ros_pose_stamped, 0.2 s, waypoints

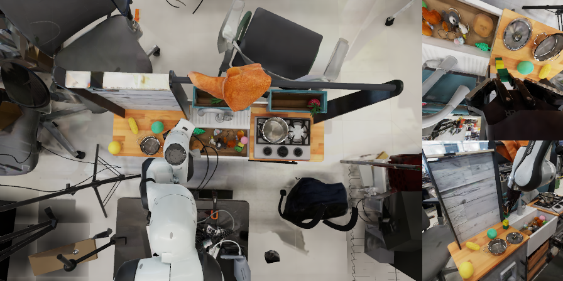R 663 92 126, 34 13 -93, -33 94 1, 29. Camera 567 -58 1123, 5 -1 -100, 9 -100 1
pose: {position: {x: 0.6630, y: 0.0925, z: 0.1264}, orientation: {x: -0.164, y: 0.969, z: 0.038, w: 0.181}}
gripper: {position: 0.0294}

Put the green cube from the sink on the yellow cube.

pose: {position: {x: 0.6772, y: 0.0962, z: 0.1124}, orientation: {x: -0.161, y: 0.969, z: 0.034, w: 0.186}}
gripper: {position: 0.0000}
